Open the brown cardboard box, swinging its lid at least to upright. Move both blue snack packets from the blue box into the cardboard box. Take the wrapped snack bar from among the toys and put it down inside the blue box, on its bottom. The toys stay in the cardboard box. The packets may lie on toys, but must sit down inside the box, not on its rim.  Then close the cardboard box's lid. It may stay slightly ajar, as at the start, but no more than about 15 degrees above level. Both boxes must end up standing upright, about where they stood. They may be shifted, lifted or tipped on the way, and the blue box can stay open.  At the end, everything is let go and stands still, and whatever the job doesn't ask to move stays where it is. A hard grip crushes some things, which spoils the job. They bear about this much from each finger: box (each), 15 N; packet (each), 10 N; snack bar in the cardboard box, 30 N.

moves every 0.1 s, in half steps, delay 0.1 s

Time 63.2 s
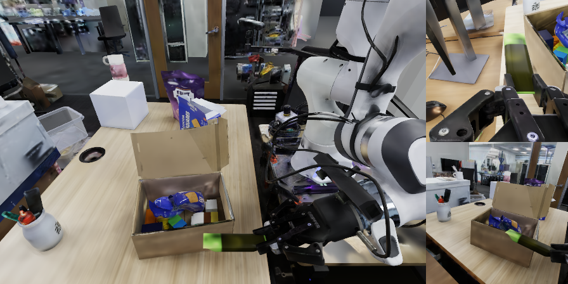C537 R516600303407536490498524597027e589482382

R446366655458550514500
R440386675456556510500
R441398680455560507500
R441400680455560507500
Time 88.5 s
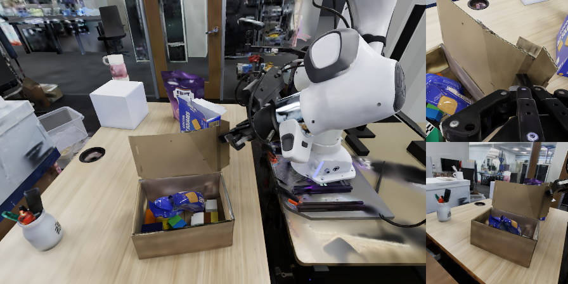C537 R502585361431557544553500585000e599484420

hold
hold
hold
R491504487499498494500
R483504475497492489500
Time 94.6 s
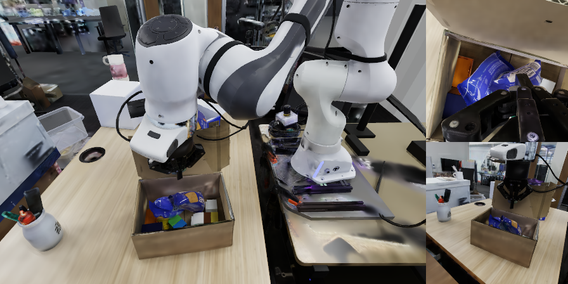C537 R475602344494597523595499532000e570483386

R478504501508514505500
R479502499508508505500
R479502499507506504500
R479502499507504504500
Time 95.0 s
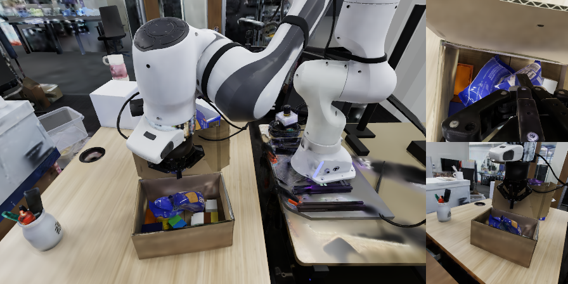C537 R475602345494597524596499528000e570484385

R484504499507502504500
R488504500
R493502500
R496500502
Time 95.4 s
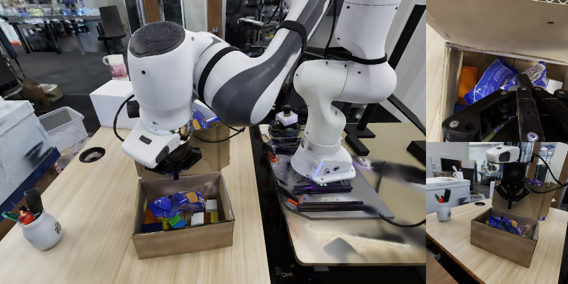C537 R473603344493596526596500527000e569484383

R497496505
R500496504
R501496503
R503496502
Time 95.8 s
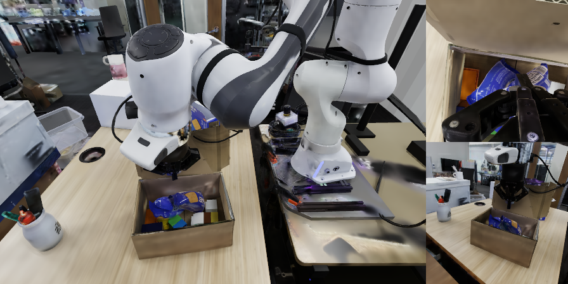C537 R472603344492596528596500527000e568484382

R504498500
R506498499
R506498499
R506498499
R506498499
R504498500
R504500500
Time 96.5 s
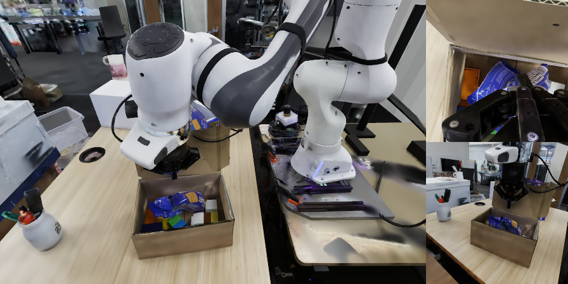C537 R472603344492596527596500527000e569484382

R504502500
R504504500
R503504502
R502502501
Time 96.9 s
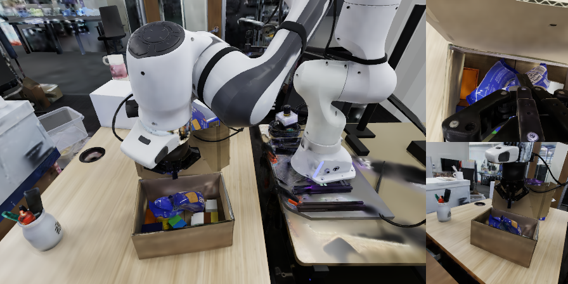C537 R473602344492596527596500527000e569484382

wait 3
R498506499
R497514501
R496530502
R493546503
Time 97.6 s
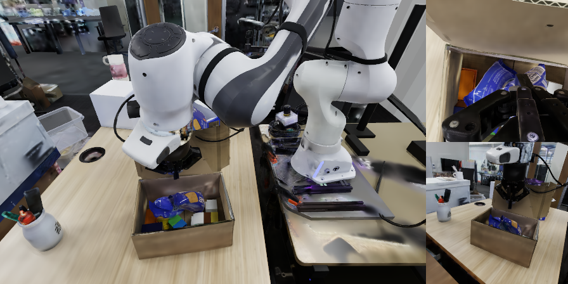C537 R474603345493596528596499527000e569484382

R490560501
R486568500
R484568499
R486564496
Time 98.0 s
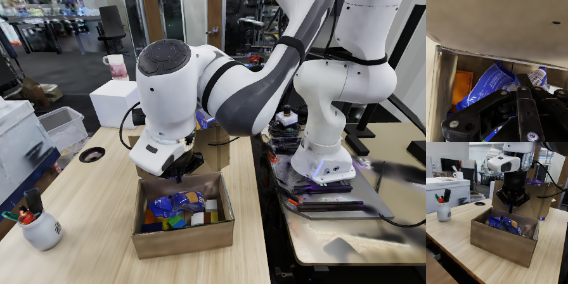C537 R474610346492596528596500528000e568485380

R485552493
R485542493
R485530493
R485522493
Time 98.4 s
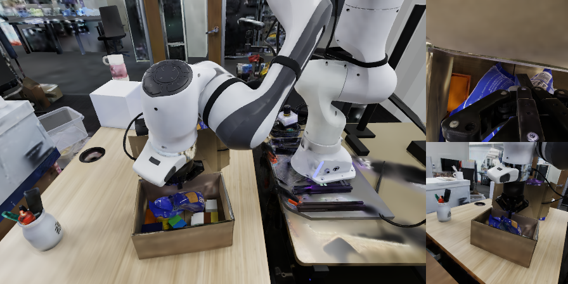C537 R474615347492595529596500527000e566486377

R486516492
R486514492
R487512494
R490508496
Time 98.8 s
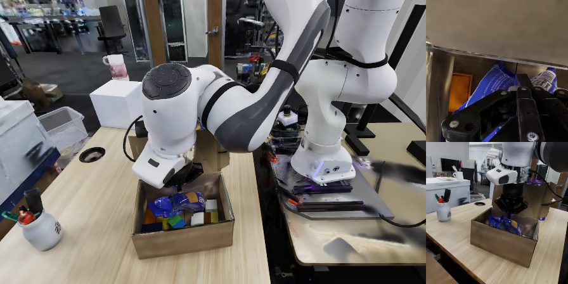C537 R473617346492596527596500526000e566487375

R492504497
R492498497
R495496497
R497496498
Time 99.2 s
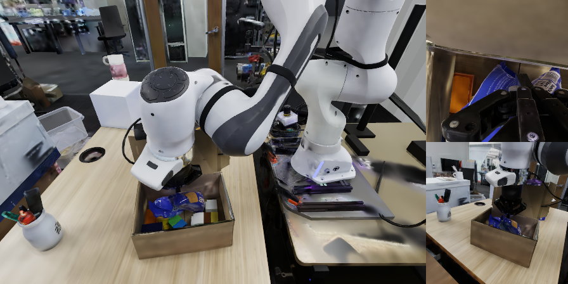C537 R473618346492596527596500527000e565487374

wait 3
R503500502
R503500502
R503500502
R503500502
R503500502
R503500502
R503500502
R503500502
R503500502
hold
R507500497498502499500
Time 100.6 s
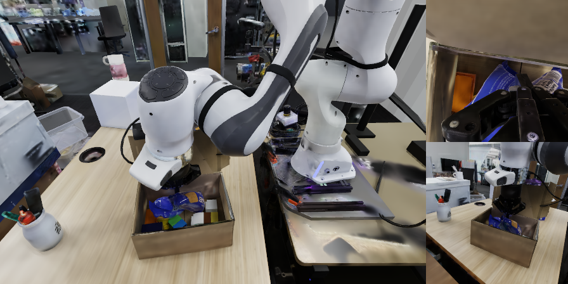C537 R472617346492596527596500527000e565487374

R508500491
R510500487
R514500485496500500500
R514498485
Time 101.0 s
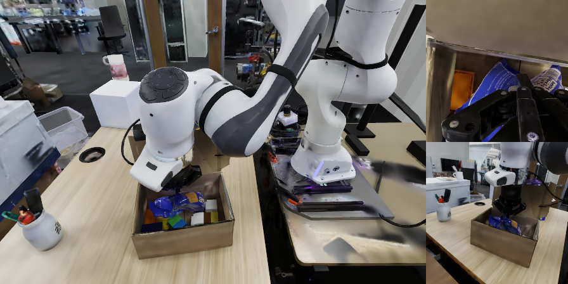C537 R473617345492596527596500527000e565488374

R514498485
R517498485494502499500
R518498483494502499500
R518498483494502499500
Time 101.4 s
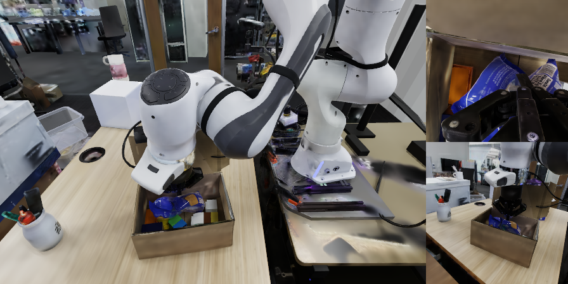C537 R474618343493596526596500527000e565488374

R518496483
R518496483
R517496485
R518496486494502501500
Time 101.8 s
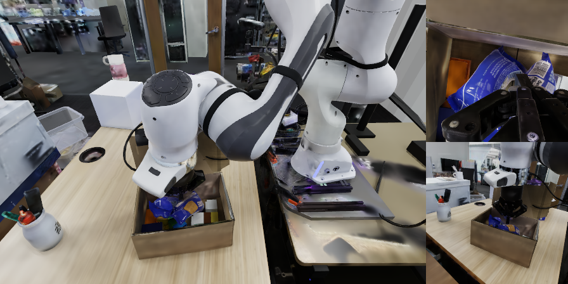C537 R475618340494597525596499528000e565488373

R520496484493502500500
R518496486493504500500
R520494484493504500500
R519494481493502500500
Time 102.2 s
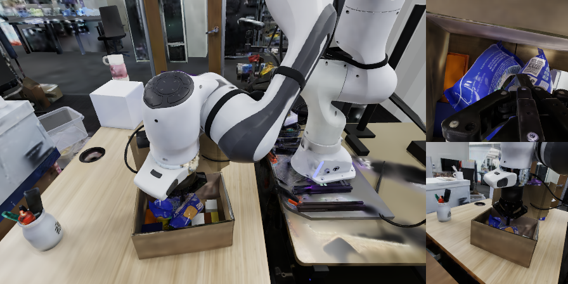C537 R476619339494597524596499528000e565488373

R518494483494502501500
R519494481494502501500
R521494482493502500500
R520494484493504500500
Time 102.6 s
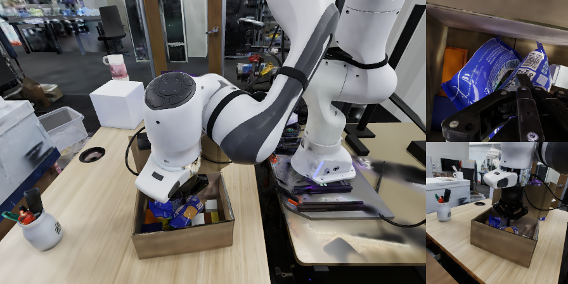C537 R478619337495597523596499528000e566488373

R517494487494504501500
R514494492494504501500
R513494494494502501500
R513494494496502502500
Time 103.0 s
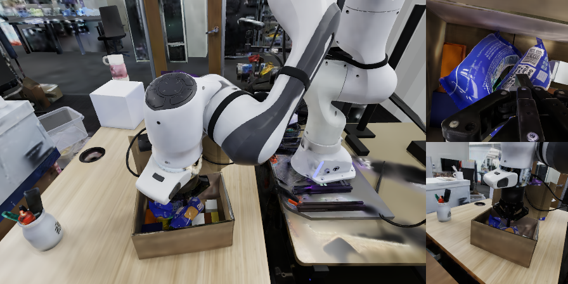C537 R478619336495597522596498528000e566487373

R513494494496502502500
R510494495
R507494497
R501496498
R494498501
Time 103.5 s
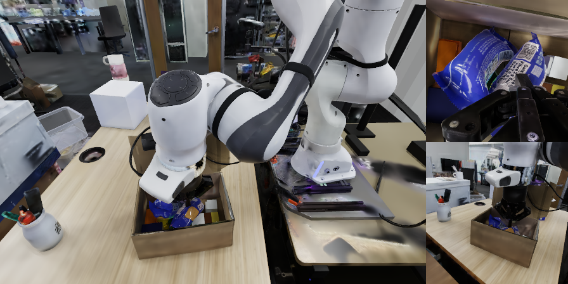C537 R481618335496598521596499527000e567487375

R492500502
R491502504
R493502503
R494502501
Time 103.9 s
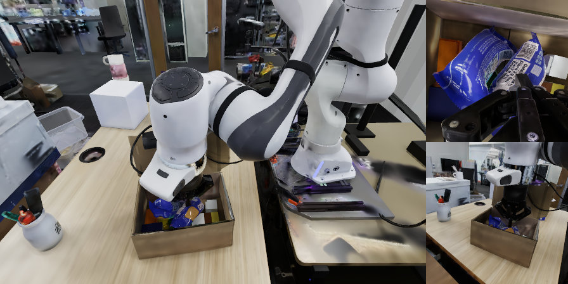C537 R480618335495598520596500526000e567486375

R497502501
hold
hold
R497502501
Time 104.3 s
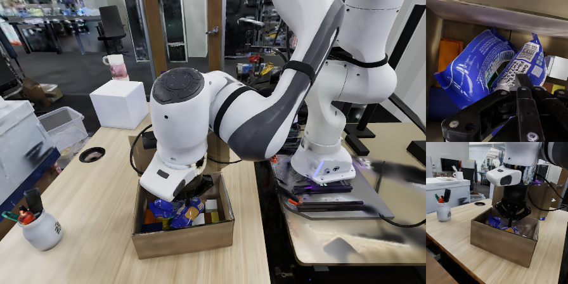C537 R480618335494598520596500527000e567486375

R497502501
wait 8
R497486498
R498472496
R499434497
R503398499498500499500
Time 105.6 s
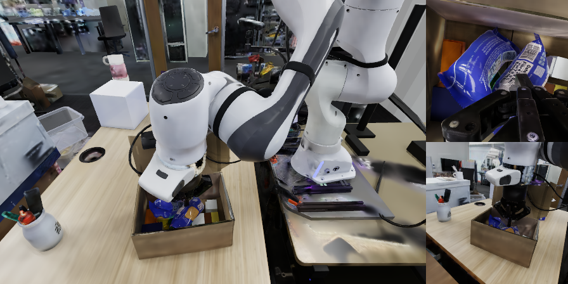C537 R479617335493598520596501527000e567486376

R511358512494496501500
R518332523490492501500
R526318542485486502500
R531314557481482504500
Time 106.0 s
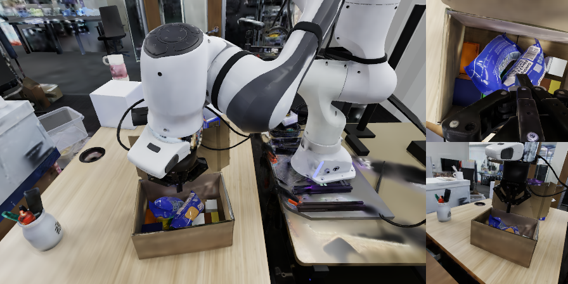C537 R476597335489598518595505530000e572483389

R531332576480480506500
R531354590481476504500
R532402612482476503500
R529438627483476504500
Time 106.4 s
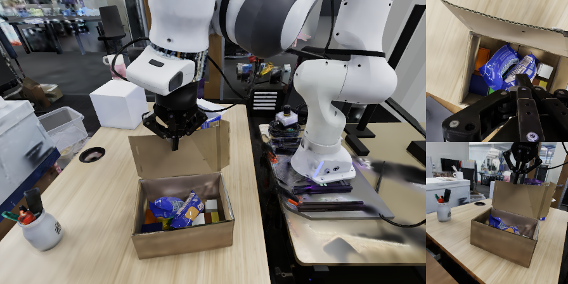C537 R475576344483598509593513535000e580482408

R524474635486478503500
R522494634486480503500
R522520608489482503500
R519542583489484503500
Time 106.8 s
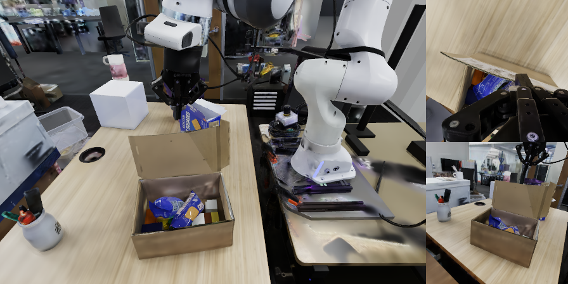C537 R475571367480598502589517541000e589485425

R519568552492486502500
R517586537494490501500e515504510
R515586521497492501500e505498492
R511582512499492502500
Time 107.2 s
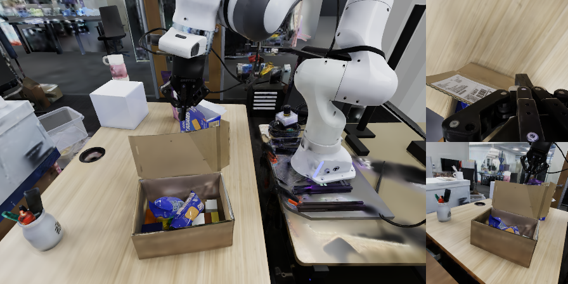C537 R476581374480598498588519543000e592487430

R510554487499494502500
R510532466500494500500
R511506441
R512490420
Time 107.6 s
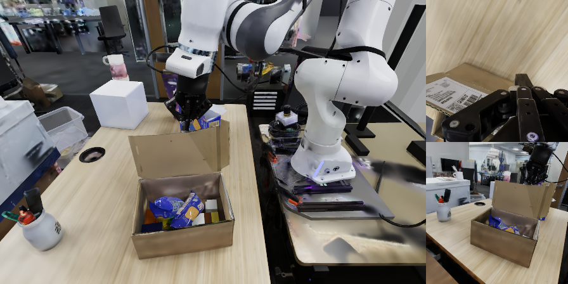C537 R478588372479598498587520545000e590486427

R517484397
R515480385
R515490377
R515502375
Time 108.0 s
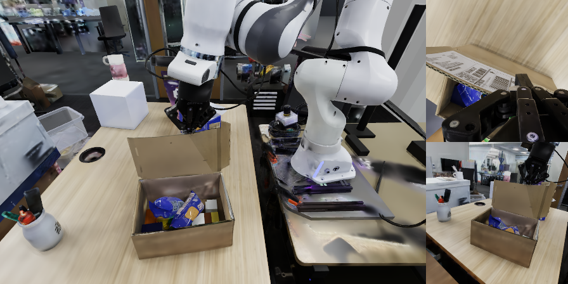C537 R480586358478598497586521546000e588485424

R513524378
R510540381
R507562394
R507576403
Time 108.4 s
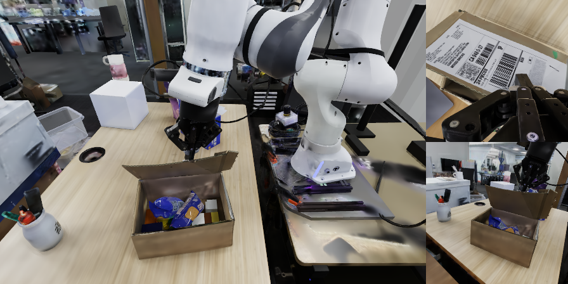C537 R483589341478598497586521546000e582483415

R504580422
R501580437
R497568456
R497558467
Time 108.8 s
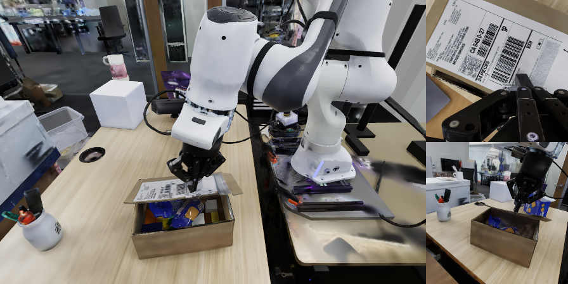C537 R484601330479598497586520547000e576481402

R495540478
R496526483
R496514488
R497504489
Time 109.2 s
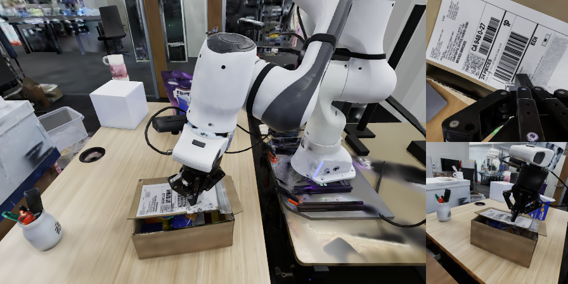C537 R484607328479598498586520546000e574482394

R498500492
R500498493
R511480493498500499540
R524462496498500499540
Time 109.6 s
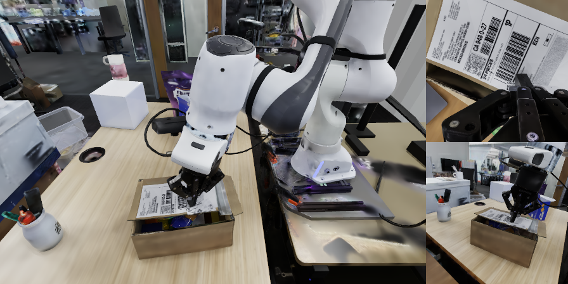C537 R484608327478598498586520546002e574482394

R551420501498500499540
R576380510499500497540
R582374516499500497540
R573384522498500499540e572504623
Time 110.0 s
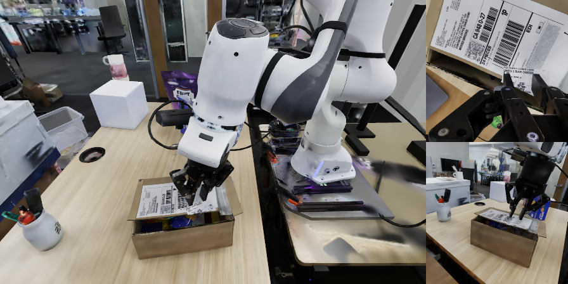C537 R490597325479598498587520546036e577481401

R551424527498500499540e555506586
R535462531501500498540
R522488528504502498534
R518500523504502498526
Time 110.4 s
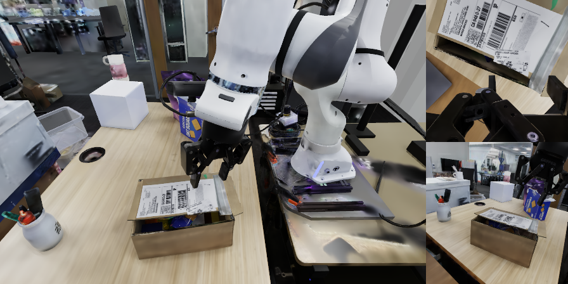C537 R494588326479598495586521546066e583482411

R516500520506500499517
R514498518506500499509
R511496516
R507494511
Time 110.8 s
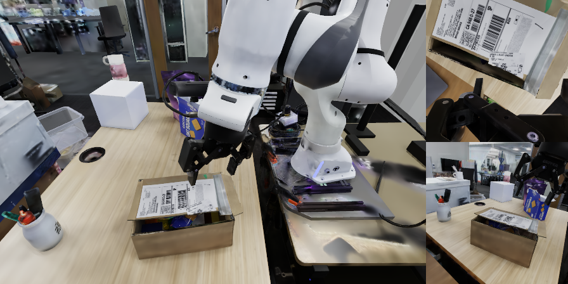C537 R496588327479598497587520546088e584482412

R505494508
R502496504
hold
hold
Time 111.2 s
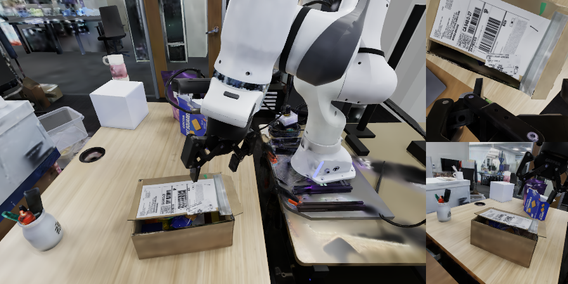C537 R497587328479598498587519546088e585482413

hold
R497502498
hold
hold
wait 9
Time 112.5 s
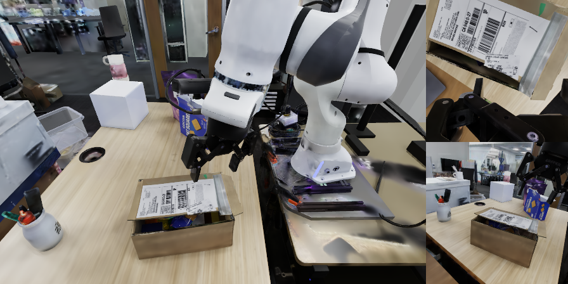C537 R497588329479598498587519546088e585482413

R497498498
R497498498
hold
hold
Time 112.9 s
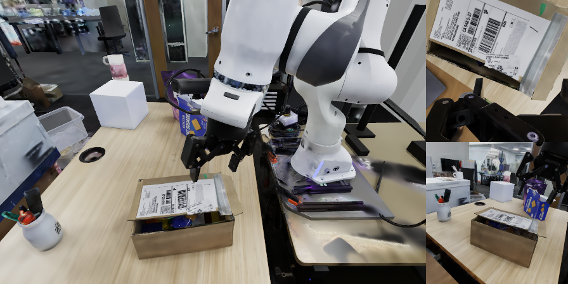C537 R496588328479598498587519546088e585482413

hold
hold
hold
hold
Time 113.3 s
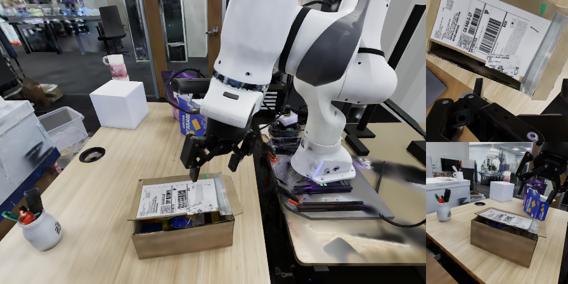C537 R496588328479598498587519546088e585482413

hold
hold
hold
hold
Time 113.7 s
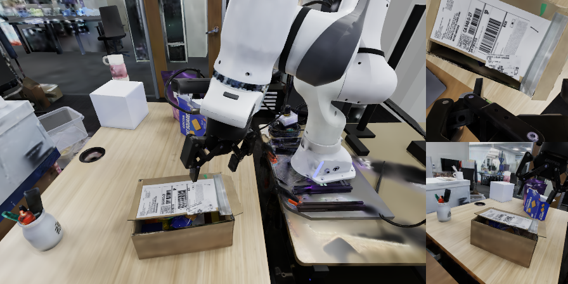C537 R496588328479598498587519546088e585482413

done
